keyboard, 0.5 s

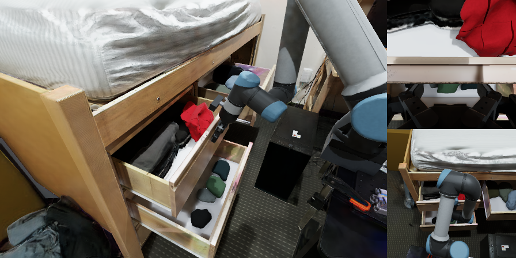R 115 519 645, -27 95 13, 44 0 90, 85. Camera 0, 1 60 80, 100 -2 0

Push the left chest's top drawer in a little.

> a12 r1 w6
